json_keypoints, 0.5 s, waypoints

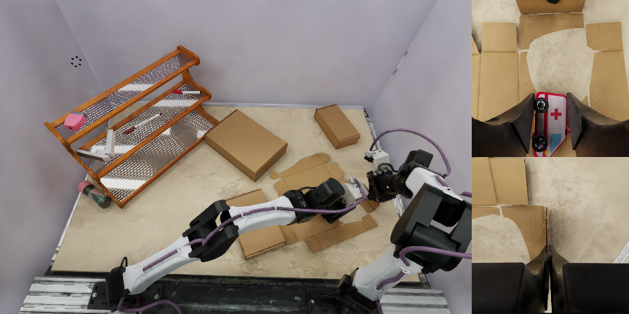R 327 -454 36, 44 20 -88, 38 -93 -2, 1. L 280 -338 28, 32 -79 -53, -93 -37 0, 37. Camera -89 -3 856, 56 1 -83, 3 -100 0
{"right": {"points": [274.1, -477.6, 140.7, 323.0, -444.2, 35.9, 331.0, -463.6, 35.5]}, "left": {"points": [241.7, -243.5, 91.6, 253.7, -348.4, 27.8, 306.2, -327.2, 28.0]}}

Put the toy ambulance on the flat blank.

{"right": {"points": [274.3, -477.7, 140.8, 323.5, -444.8, 35.9, 331.1, -463.3, 35.6]}, "left": {"points": [239.3, -242.6, 86.3, 243.9, -349.6, 21.3, 310.6, -322.7, 21.5]}}
